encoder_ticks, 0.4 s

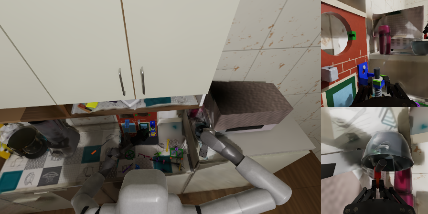R joints 141 69 -130 -117 -30 -26 70, 470 -351 334, 61 -26 -75, 30 95 -9, 6. L joints -23 32 39 -79 -49 -21 -34, 534 32 220, 53 -80 27, -84 -55 2, 25. Camera -78 -32 1231, 63 -2 -77, -1 -100 2
3653,2829,568,718,1712,1756,2848,6,1786,2414,2490,1151,1486,1809,1665,25

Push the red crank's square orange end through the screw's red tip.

3656,2828,570,718,1713,1755,2849,0,1786,2414,2490,1151,1486,1809,1665,25
